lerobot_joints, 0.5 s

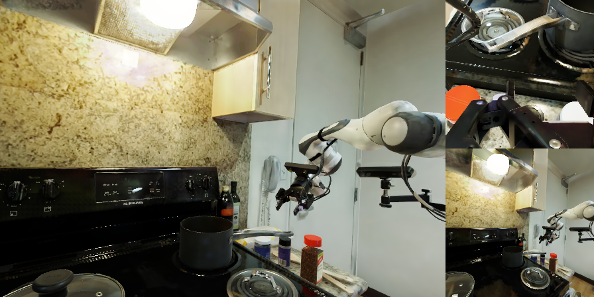R joints -55 39 3 -74 42 79 50, 523 -356 207, 25 78 -57, 96 -28 3, 69. Camera 344 513 418, 47 -88 1, -88 -47 5
{"j1.pos": -54.6, "j2.pos": 39.3, "j3.pos": 3.5, "j4.pos": -73.5, "j5.pos": 42.2, "j6.pos": 79.1, "j7.pos": 50.3, "grip.pos": 79}

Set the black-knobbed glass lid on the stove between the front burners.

{"j1.pos": -48.6, "j2.pos": 26.7, "j3.pos": 4.5, "j4.pos": -86.0, "j5.pos": 39.4, "j6.pos": 82.3, "j7.pos": 52.4, "grip.pos": 100}
